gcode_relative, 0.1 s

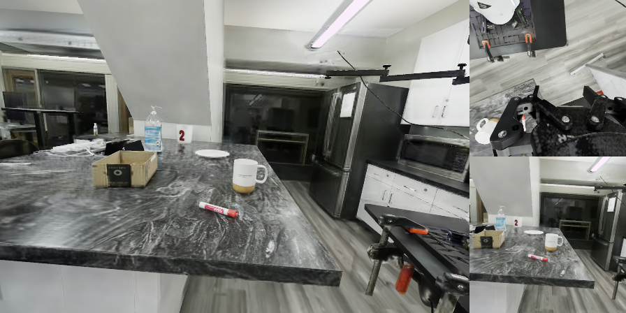R 294 189 336, -5 2 -100, 16 99 2, 84. Camera 503 422 273, 22 -95 -21, -97 -24 8

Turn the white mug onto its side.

G91 G1 X9.2 Y-18.9 Z-10.1 A2.4 B0.3 C-6.0 S83.5
